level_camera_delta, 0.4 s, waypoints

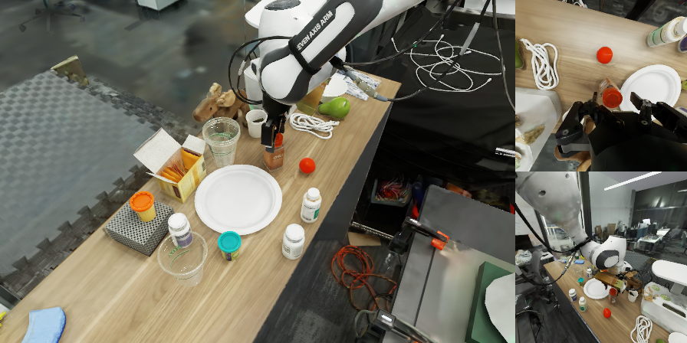R 46 624 651, 0 100 -3, -36 -3 -93, 73. Camera 723, 0 75 66, 100 0 0

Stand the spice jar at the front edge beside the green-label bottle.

R497503506503500500442
